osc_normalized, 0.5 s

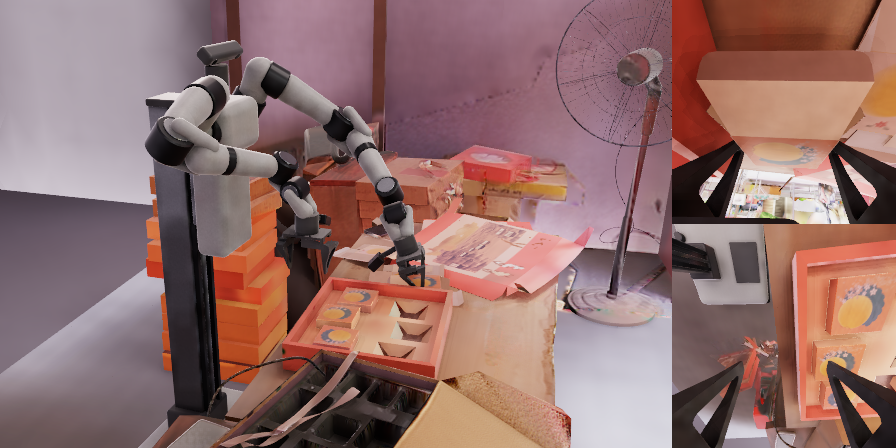R 304 -183 135, 0 0 -100, 100 -1 0, 89. L 537 11 43, 37 4 -93, -23 97 -5, 89. Camera 906 -1661 824, -32 88 -34, 94 34 0

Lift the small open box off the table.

[0.000, 0.000, 0.000, 0.000, 0.000, 0.000, -0.99, 0.002, -0.002, -0.014, 0.024, 0.008, 0.004, -0.83]
